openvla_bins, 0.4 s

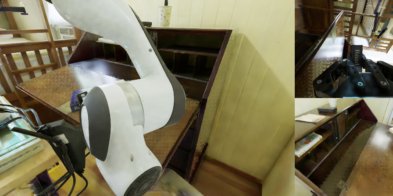R -209 20 464, -60 -31 74, -15 -86 -49, 28. Camera 285, 1 -88 -47

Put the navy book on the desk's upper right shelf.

143 113 136 128 134 134 0
